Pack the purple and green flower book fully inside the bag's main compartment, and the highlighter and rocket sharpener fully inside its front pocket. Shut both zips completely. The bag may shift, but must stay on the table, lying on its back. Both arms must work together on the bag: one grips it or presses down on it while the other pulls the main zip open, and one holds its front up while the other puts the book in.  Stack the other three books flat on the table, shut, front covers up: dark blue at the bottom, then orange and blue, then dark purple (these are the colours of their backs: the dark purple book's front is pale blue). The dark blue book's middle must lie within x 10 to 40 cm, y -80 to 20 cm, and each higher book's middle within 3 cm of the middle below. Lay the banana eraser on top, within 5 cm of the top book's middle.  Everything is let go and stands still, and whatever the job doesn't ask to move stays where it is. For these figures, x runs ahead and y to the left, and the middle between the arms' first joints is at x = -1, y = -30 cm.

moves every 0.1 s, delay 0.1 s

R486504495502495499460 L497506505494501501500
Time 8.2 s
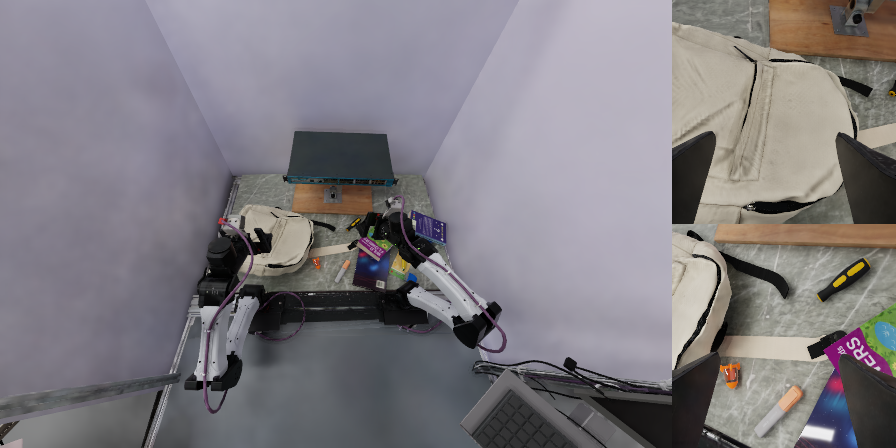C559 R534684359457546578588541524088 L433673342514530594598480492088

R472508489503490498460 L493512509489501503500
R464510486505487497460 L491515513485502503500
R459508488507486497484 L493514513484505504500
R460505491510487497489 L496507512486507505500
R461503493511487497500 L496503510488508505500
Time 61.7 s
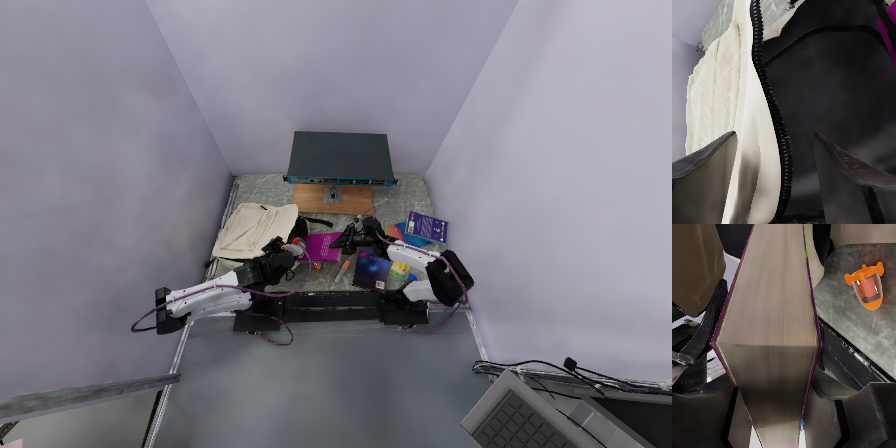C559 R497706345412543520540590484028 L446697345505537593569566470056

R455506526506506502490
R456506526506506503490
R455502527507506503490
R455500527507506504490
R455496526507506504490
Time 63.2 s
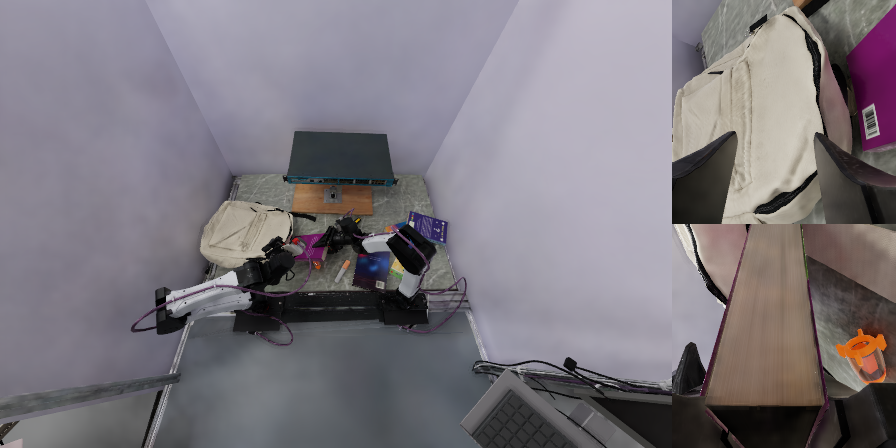C559 R480722352414548517544587478028 L446697344505537593569566470056

R512464498503500502490 L481505511489508507514
R524457495504501503490 L474507515484513509511
R533458493505501504490 L479507515481520511500
R529476495503501502490 L497506509485522508500
R533492495502501501490 L504511508483526509500
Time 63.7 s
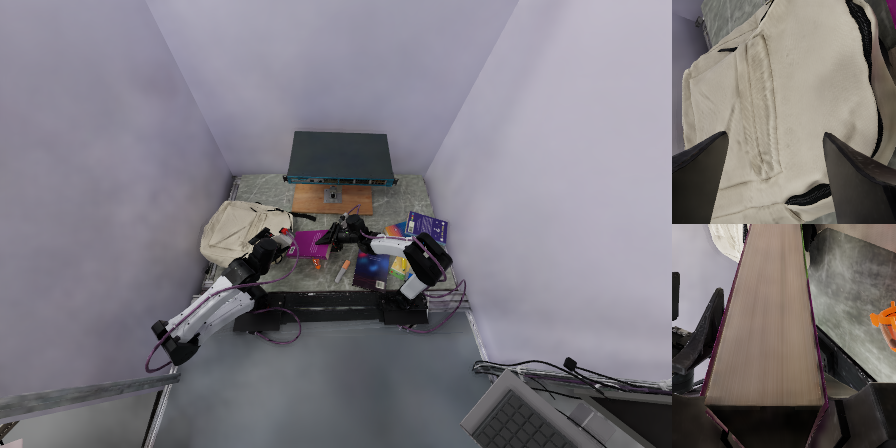C559 R486708350411542519539590482028 L432697350498548588567566465069

R536502492502500502490 L505514507481527509500
R534505491 L500512507484522508500
R537496493505500505490 L495510509484521507500
R536487494509500507490 L497511509483524507500
R531488493509499507490 L499508508486521505500
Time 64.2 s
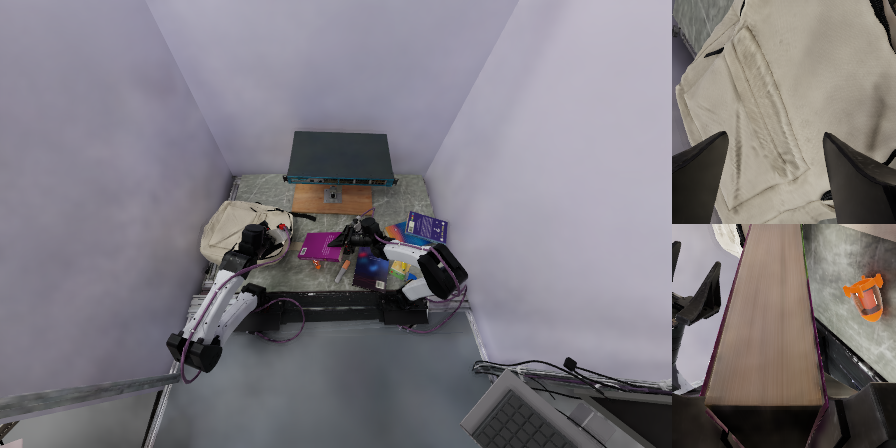C559 R499709347411540521536591480028 L427699354506564577552564443069

R534488493509499507490 L495509509485521505500
R534488492509498508490 L496510508484522505500
R530492491508498506490 L496508506486520504500
R534493490508499506490 L492506508486519505500
R535492489508498507490 L493511507484520505500
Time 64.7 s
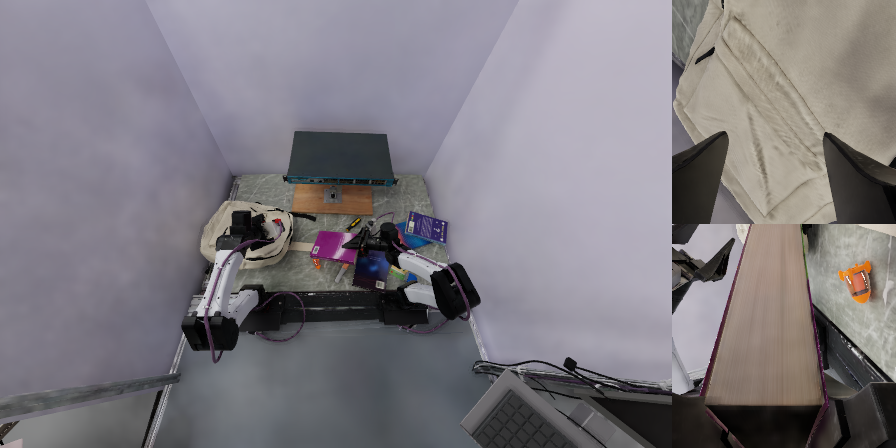C559 R513705345409531527527595485028 L420701359509578562537555425069

R530495488506497506490 L494508504487517504500
R534496489506498506490 L491508506486517504500
R535496486506497506490 L490509504484518504500
R530499484504496505490 L492508504486516503500
R519502488501496503490 L489510505484516503500
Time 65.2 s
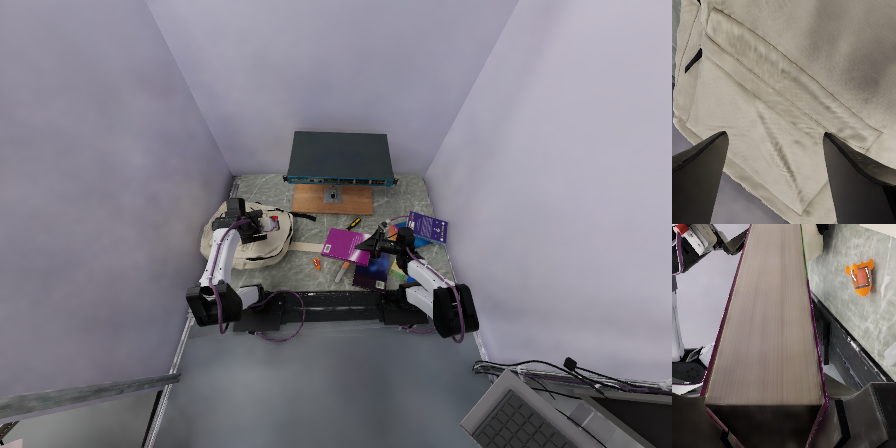C559 R527701343407519532518598494028 L412703364509588546520544412069

R505504488498494501490 L487510503482518504500
R500507489495494500490 L481509507479518506500
R501508494495497500490 L478512507477519507500
R501508496495499499490 L477516503476519508500
R501508498495499499490 L475517502476519508500
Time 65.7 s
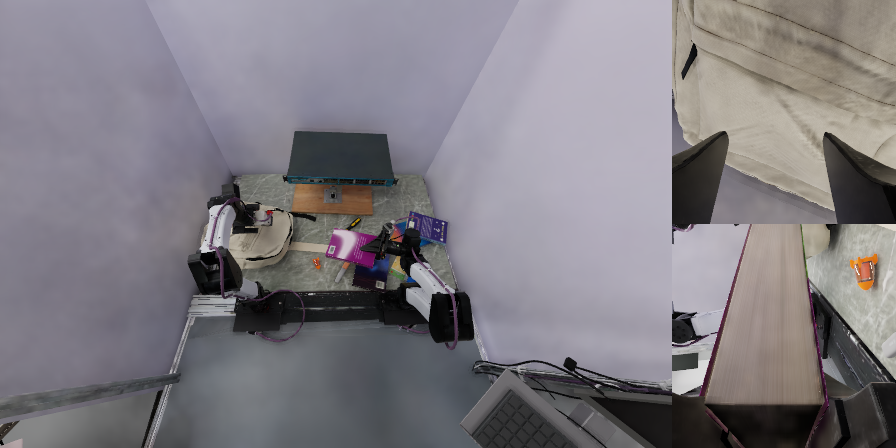C559 R529700341406515530516599498028 L403705372506596527502527404069

R501507498495499499490 L477526499479515506500
R501506499496500500490 L481534499483512504500
R500502499 L488540495488508501500
R500500500 L494542496492506499500
L499544494495504498500
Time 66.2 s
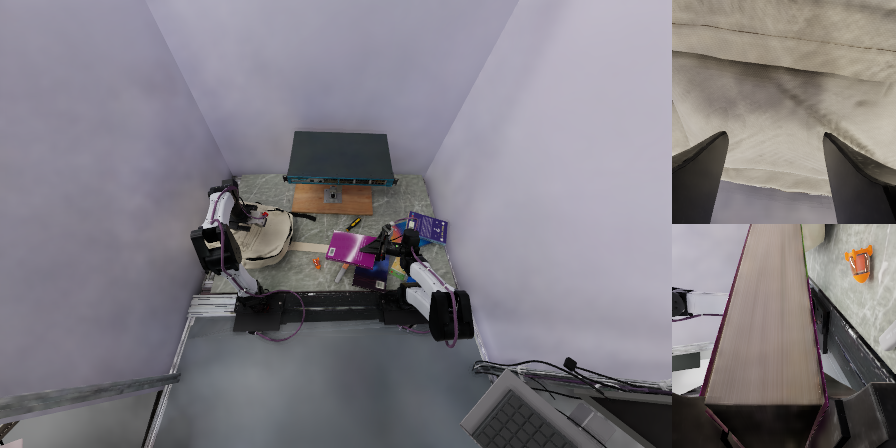C559 R529702340406517528517598495028 L394714376500600509487509401069

L503547492495503498500
L505538491496502497500
L505527491496502497500
L514519489496503497500
R500498501 L524516487495504496500
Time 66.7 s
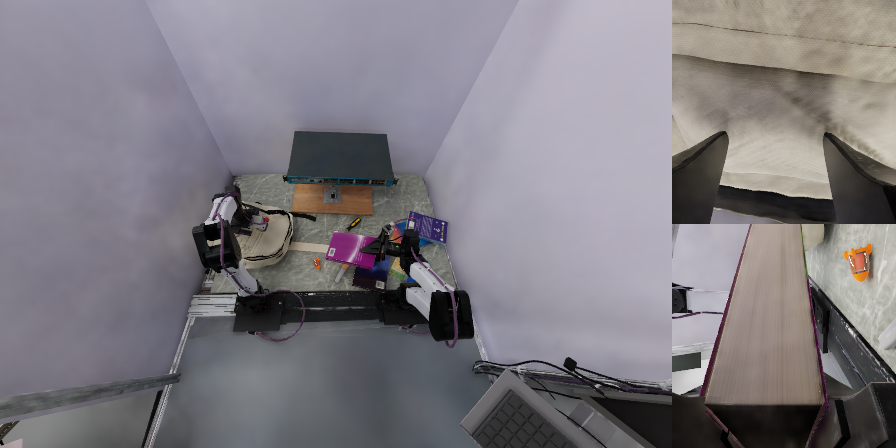C559 R529702340406518528517598494028 L392723377498600510486509401069

L533516483495504496500
L539513481495504495500
L544511479495504494500
L549512478494503492500
L549513476494503491500
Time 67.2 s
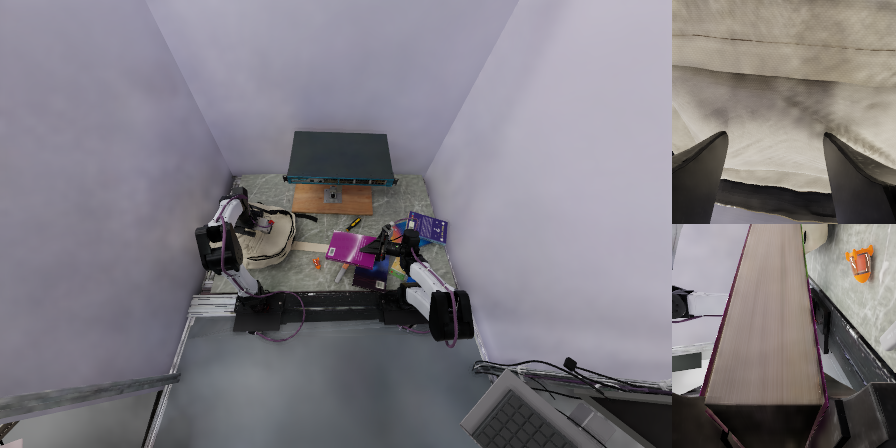C559 R529702340406517528516599494028 L398723377494599511480510403070

L548514475493502491500
L547514473493501491500
L547514473493501491500
L547515472492501491500
L546514471492501491500
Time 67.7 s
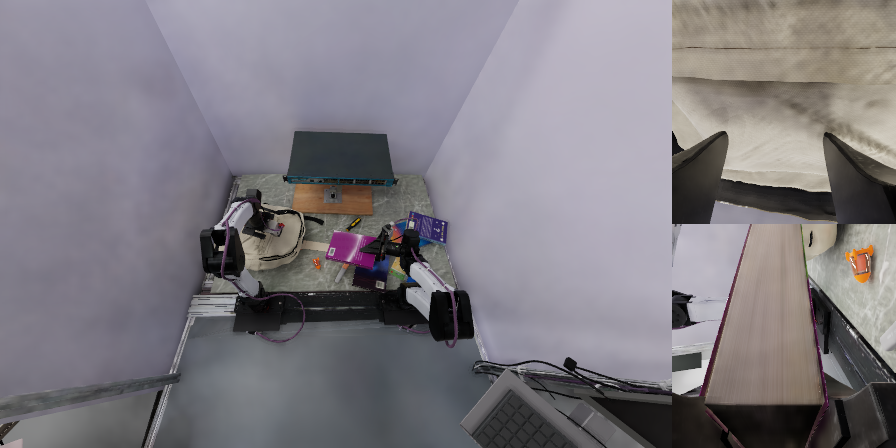C559 R529702340406517528516599494028 L410723376494599513474511404070

L536514473492500491500
L527514474492499491500
L520514476491498491500
L518515476491499491500
L518501476491499491500
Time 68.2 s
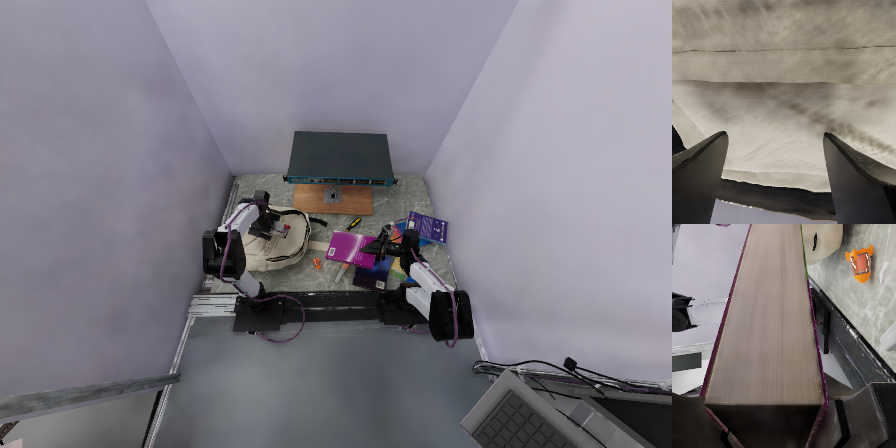C559 R529702340406517528516599494028 L415723375494599514473511404070

L518488476491499491500
L524476479493500490466
L530466486497500490466
L542472495503501489475
L550480502508500489500
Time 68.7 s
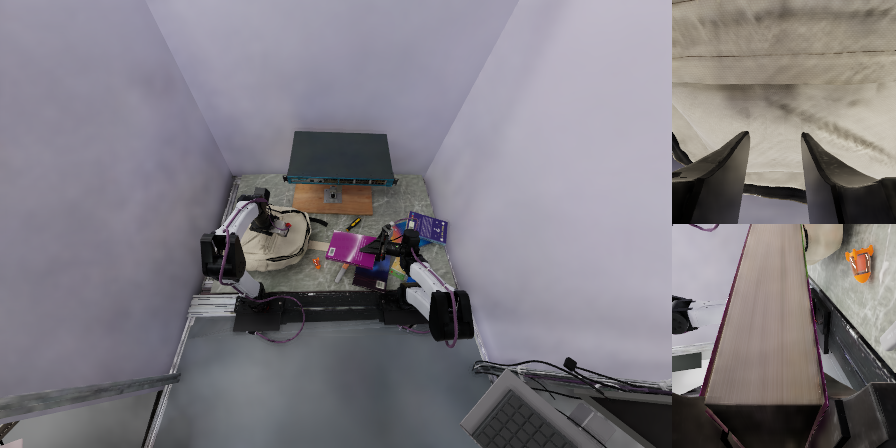C559 R529702340406517528516599494028 L419716372497599512474511404037

L542488503507499492500
L539490508510497493500
L539490513513497493500
L535490514513497493500
L537489515515497494500
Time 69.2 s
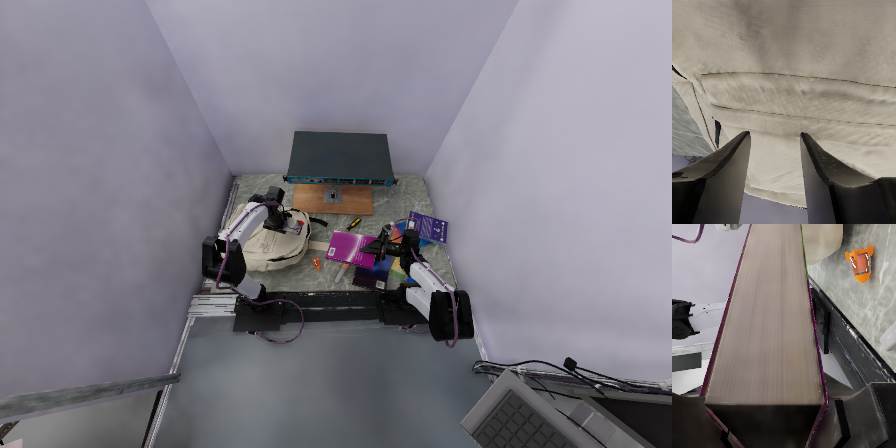C559 R529702340406517528516599494028 L436712375505597522473522406036

L536491516515496494500
L532493514514496495500
L531495515513496495500
L527496516513496496500
L524497517512496496500
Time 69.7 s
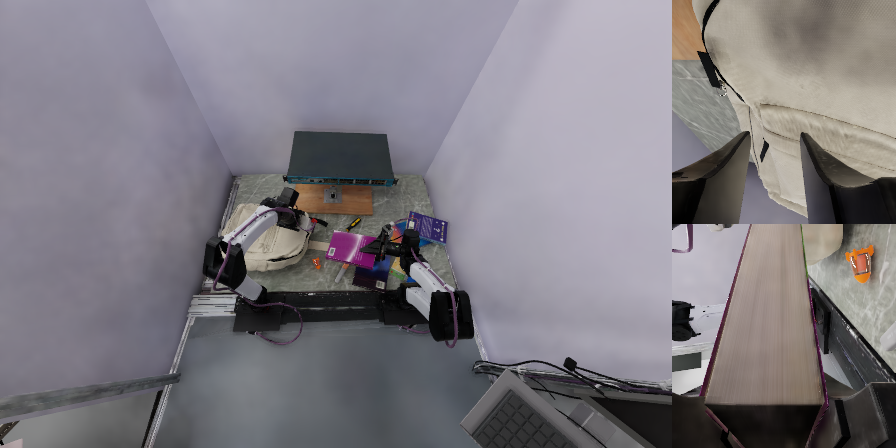C559 R529702340406517528516599494028 L450709380510592537475538411036

L520500514510497497500
L512506513506497498500
L506512512503497499500
L503516511
L503516510
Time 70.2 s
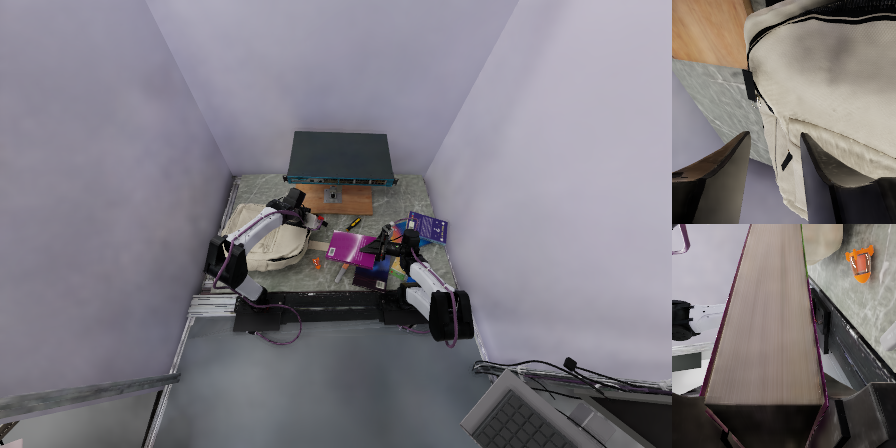C559 R529702340406517528516599495028 L456708385513588546478548415036

L503514508
L502513508
L502513507
L501513507
L501511505
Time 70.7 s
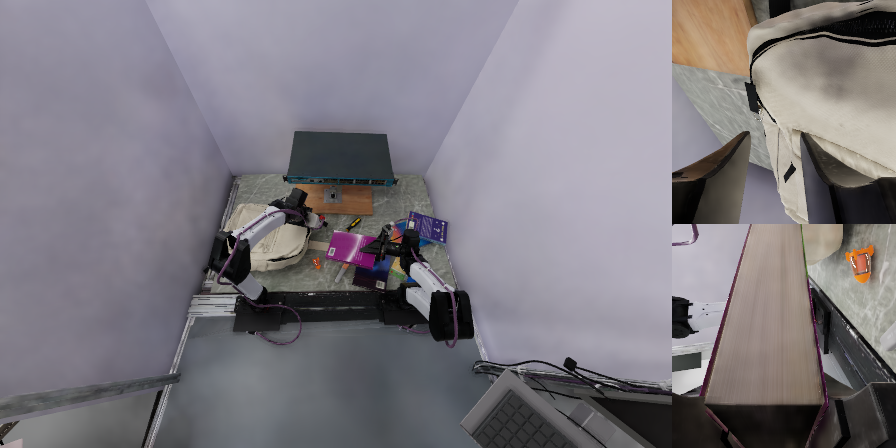C559 R529702340406517528516599495028 L457711387512588546479548415036

L500509503
L500507501
L500507501
L500506500
L500505500
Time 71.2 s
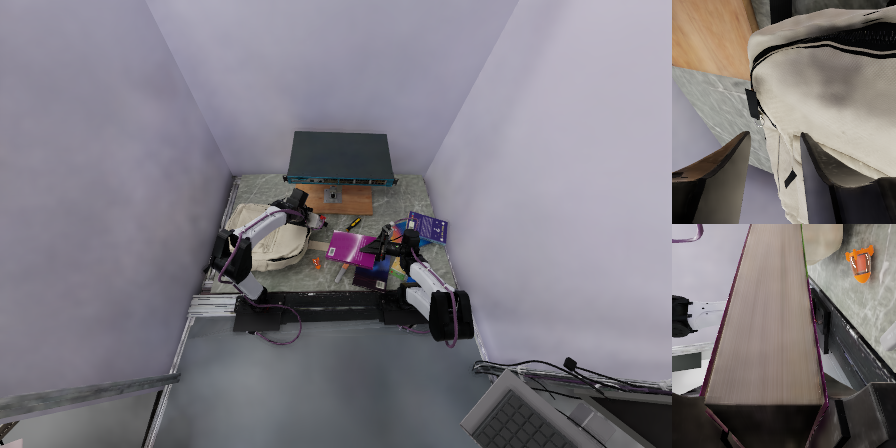C559 R529702340406517528516599494028 L458713388512588546479548415036

L500502500
hold
hold
hold
L496504510501499500500
L493509521502498500500
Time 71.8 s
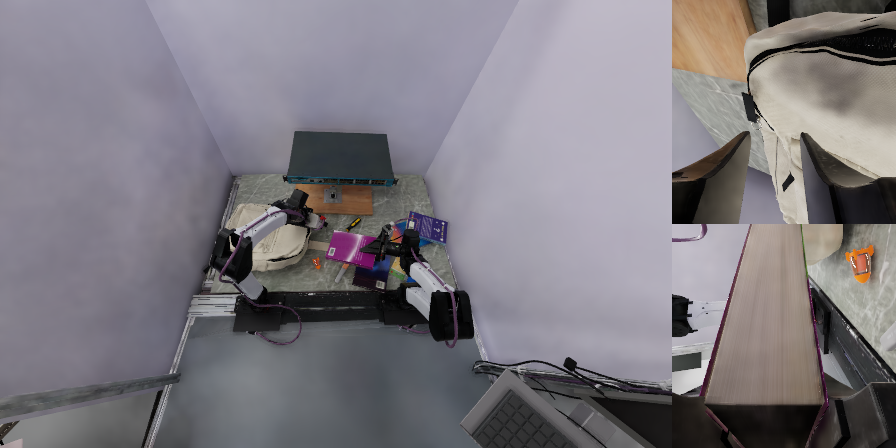C559 R529702340406517528516599494028 L458714388512588546479548415036

L491512530503497500500
L489510533504497500500
L492501531505498499500
L498494529507500499500
L501491527507502498500
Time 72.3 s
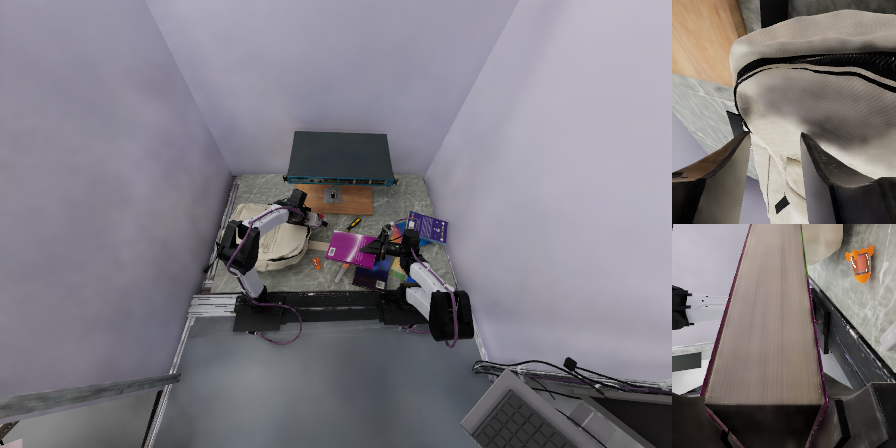C559 R529702340406517528516599494028 L454723394509589545483546413036

L502493525507502499500
L502493521505502499500
L503494518504502499500
L503494517504502499500
L502496516504502499500
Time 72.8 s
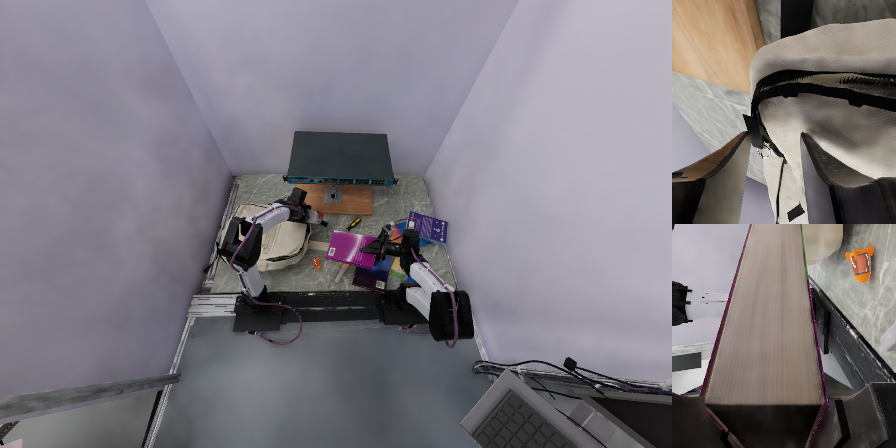C559 R529702340406517528516599494028 L454724399509587548484549414036

L502498516503502499500
L502498515503502499500
L501496513503503500500
L501493511503503500500
L501492509502503500500
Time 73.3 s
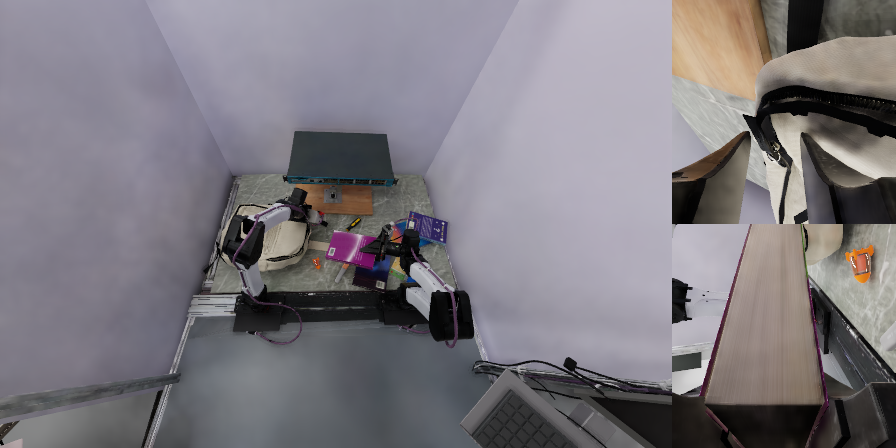C559 R529702340406517528516599494028 L454726401509587549484550415036

L501492508
L501493508502502499464
L500494507501502499464
L501496504501501499477
L502496503501501500490
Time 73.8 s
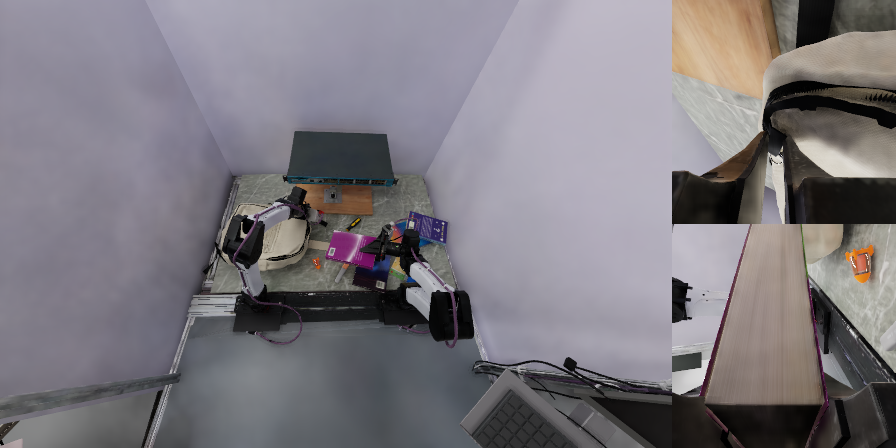C559 R529702340406517528516599494028 L454725403510586550483551415011

L502497502501501500490
L502497502501501500490
L502497502
L502497502
L502498502
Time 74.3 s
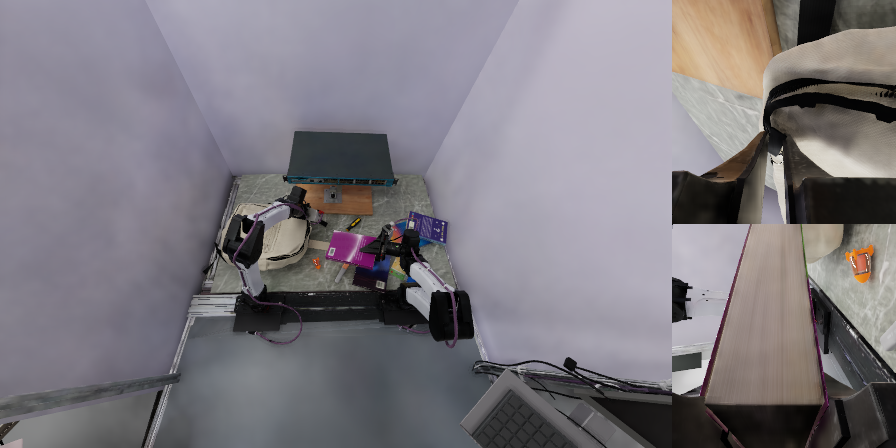C559 R529702340406517528516599494028 L454725403510586550483551415011

L501498501
L501499501
hold
L501499501
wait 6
L503495496501501499490
L504490491501503499490
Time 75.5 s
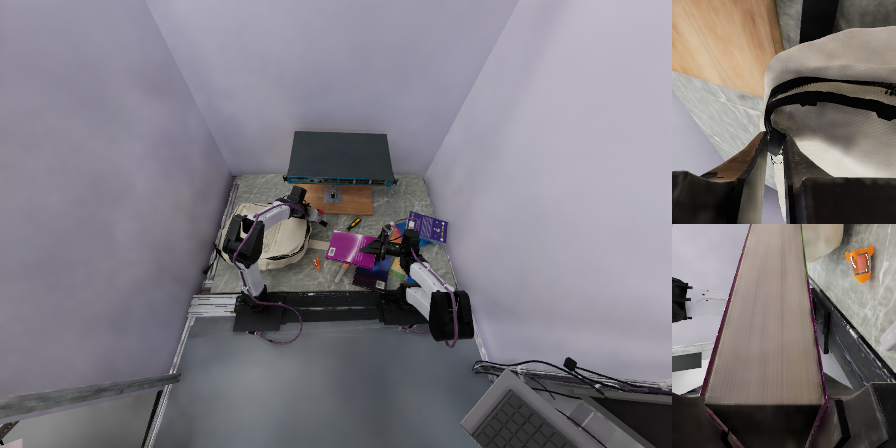C559 R529702340406517528516599494028 L454724403510586550483551416011

L506486486501504499490
L506482481502505499490
L505481477501505499490
L506484474500505500490
L506486474498505501490
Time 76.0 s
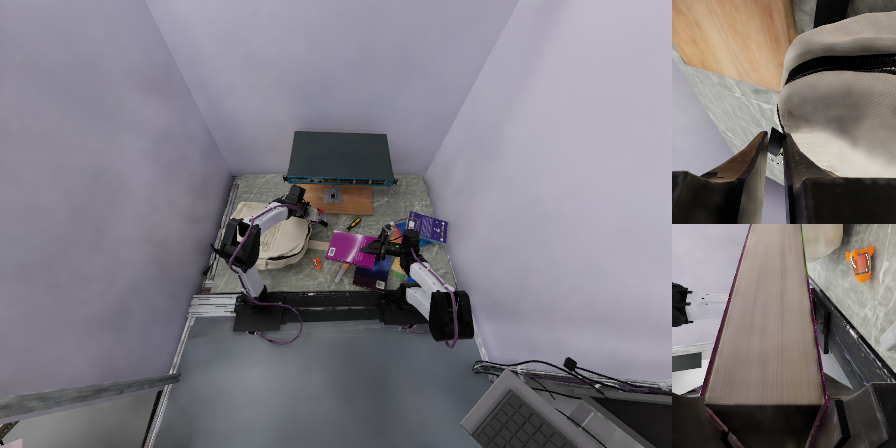C559 R529702340406517528516599494028 L456718402513583554481555419011

L504488473497504501490
L502486474496504502490
L500483475497503501490
L499481477497502502490
L498478479498502502490
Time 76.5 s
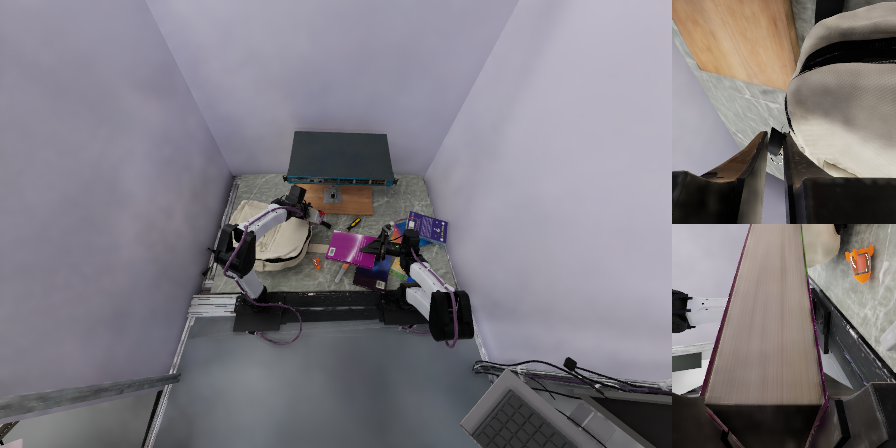C559 R529702340406517528516599494028 L459713398517583553477556420011

L497482483
L496485487
L495488490
L495490491
L496491493
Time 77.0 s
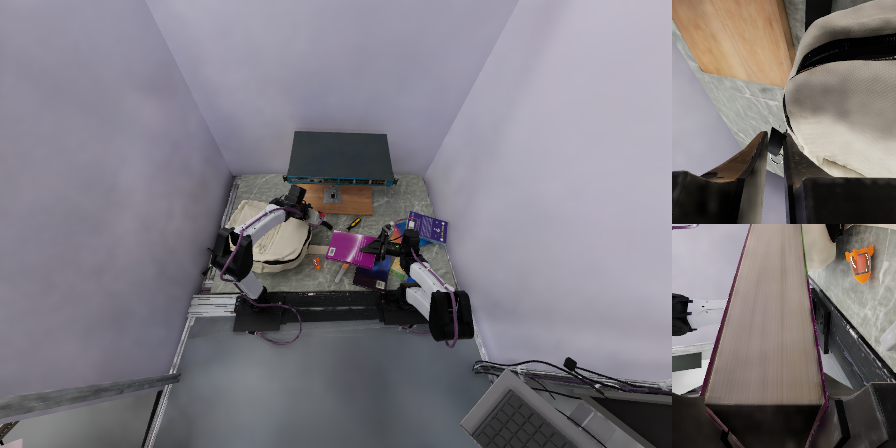C559 R529702340406517528516599494028 L459710394518584551475554420011

L496494496
L497498498
L497501500
L497502500
L498501501
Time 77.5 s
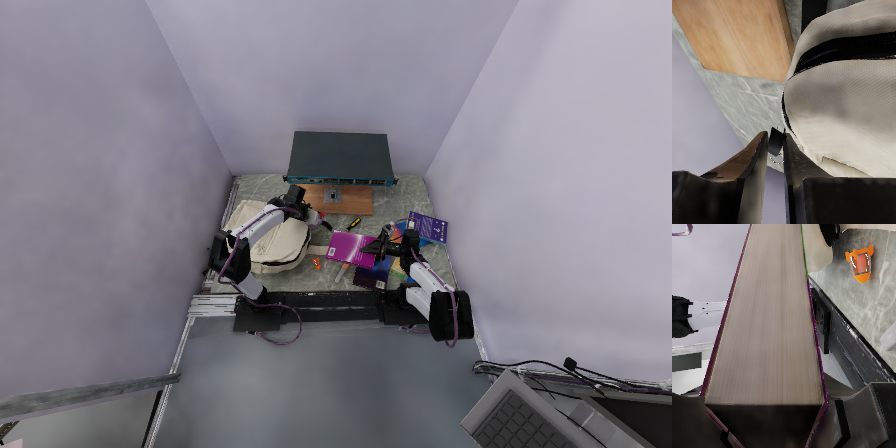C559 R529702340406517528516599494028 L459708393518584551474554420011

L498501501
L498501501
L499501501
hold
hold
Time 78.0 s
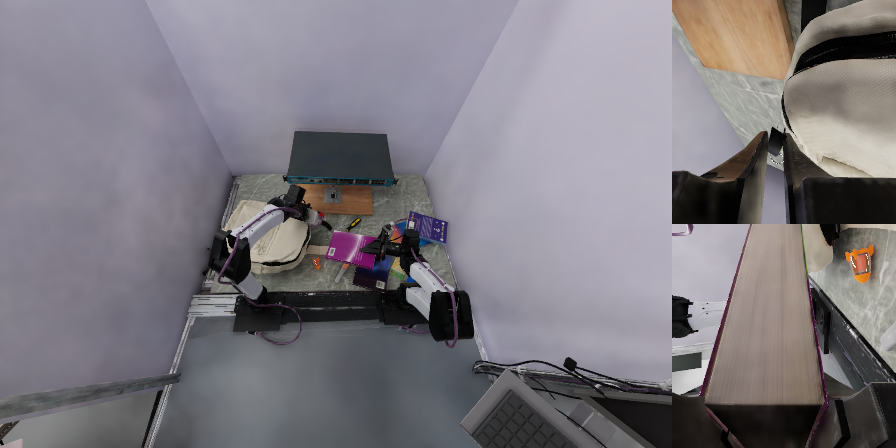C559 R529702340406517528516599494028 L459708393517584551474554420011

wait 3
R506499508506503496490 L501508500
R511499515512507492490 L501515500
R515497523518510488490 L502522500
R517495527523511486490 L502529499
R517495529524512485490 L503534498
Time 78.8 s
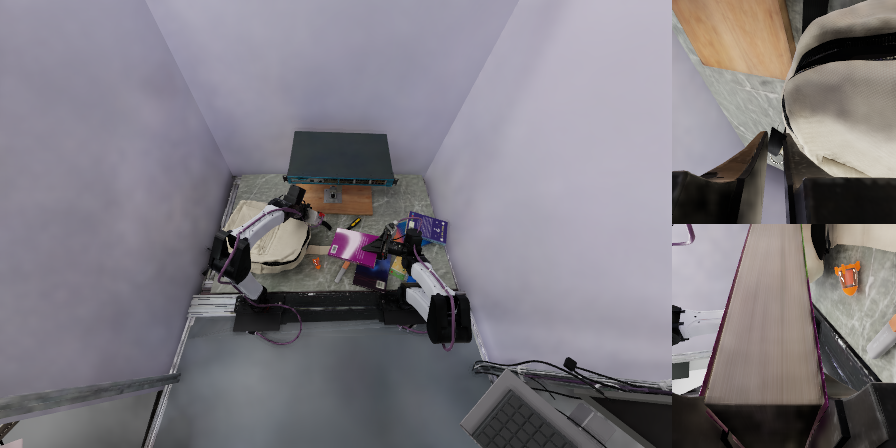C559 R532702343409520535521598501028 L458708393517583553475555420011

R519498530524512484490 L503537497
R519498531524513484490 L503538497
R520496533525513483490 L503538497
R520495534525513482490 L502529497
R521492536526514481490 L502522497
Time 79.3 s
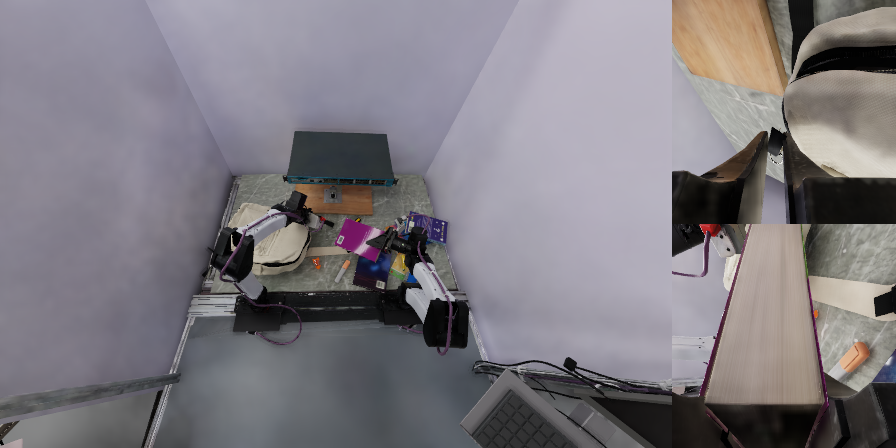C559 R538703351418524552538591518028 L459717393516583553475555420011

R522491539527514480490 L502517497498501500526
R523490541527515480490 L502516497498501500526
R524489543527515479490 L502516496498501500523
R525489546527516478490 L502518494497502500500
R525490548526517477490 L499506485496502500500
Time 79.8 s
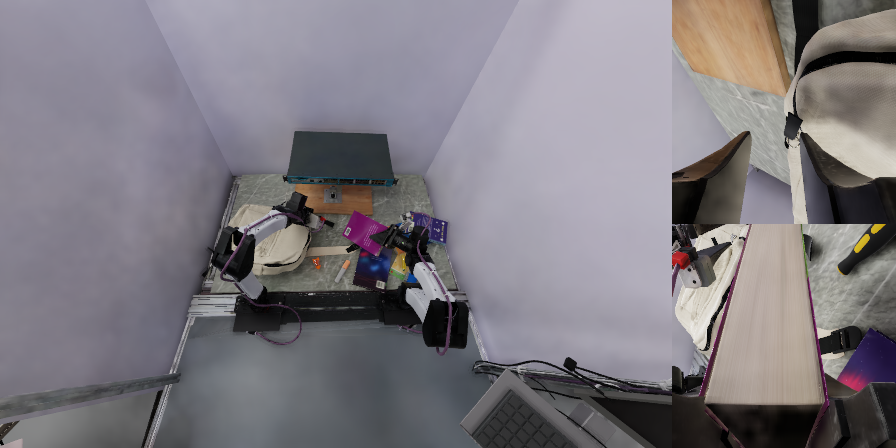C559 R545705360431527567558576529028 L459718394515582555476557421035

R526490549525517476490 L497491478496501500500
R523487546524516477490 L493477469500498499520
R521485544523514479490 L489469460503494497520
R520481542523513480490 L485468455504490497514
R519479541522513481490 L482474455504487498500
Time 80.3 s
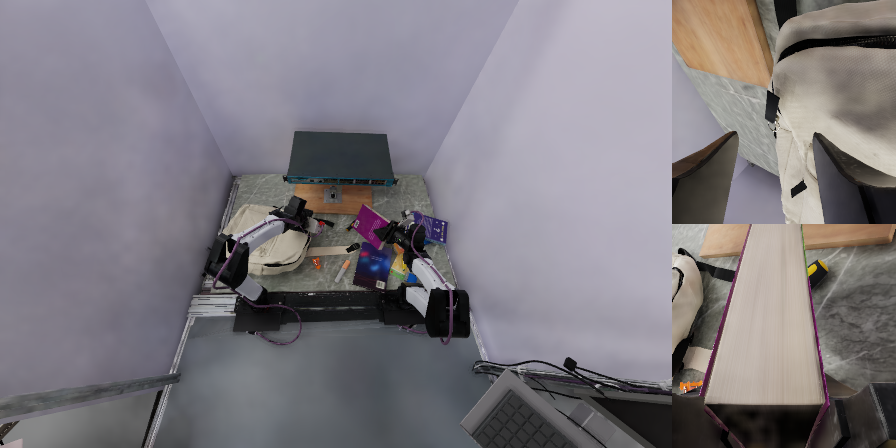C559 R551711371449532580578556527028 L458714386516581556477558422055

R519477541522513482490 L480480455503485498500
R518475541523513482490 L477485453503484499500
R515473535521510486490 L480489464502486500500
R515473536521510486490 L480490464503486499500
R516472538522511486490 L480493462504486499500
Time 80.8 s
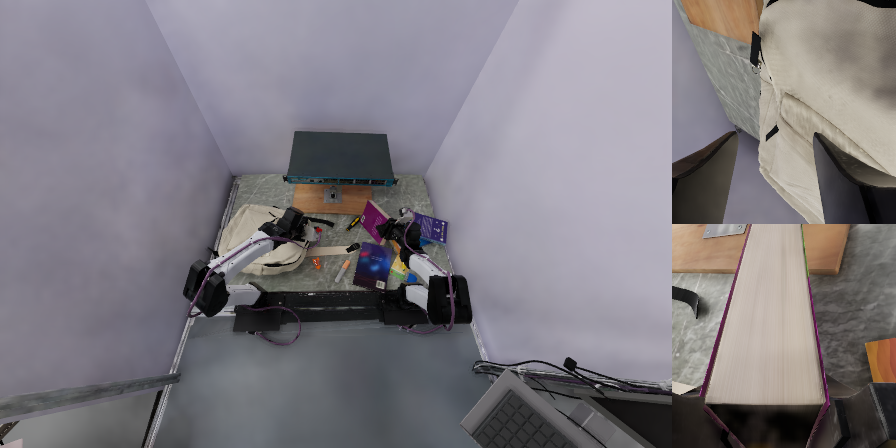C559 R556714378462533587589539524028 L454704372511576564490565425055

R516474541522512484490 L478494453505485500500
R514472536521510487490 L481493463505488500500
R516475537520511487490 L481495464507487500500
R518479539520513487490 L480502462507487501500
R521483546521515484490 L478505454509486501500
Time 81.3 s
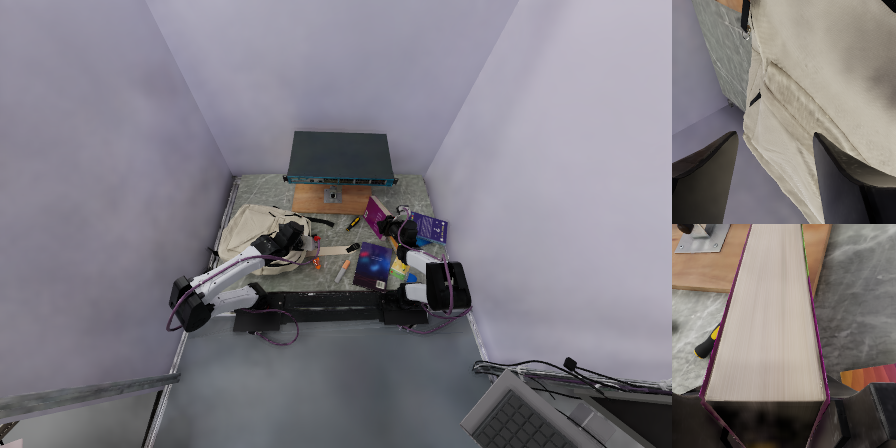C559 R558715385469529591593527523028 L452701358507570571499572430055

R523484541518516485490 L481502464507489501500
R528489541516519485490 L479502466510487501500
R500500500500500500490 L500500500500500500500
R500500500500500500490 L500500500500500500500
R501501494 L500497506
